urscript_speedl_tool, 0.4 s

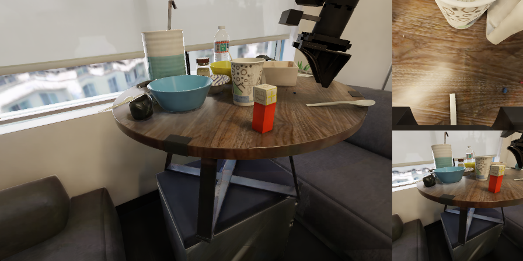R 302 126 462, -24 97 6, 21 -1 98, 38. Camera 189, -3 47 88, 100 6 0

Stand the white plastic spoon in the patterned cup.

speedl(in_tool([-0.015, -0.006, 0.009, 0.01, -0.09, 0.00]), a=5)
rq_move(120)
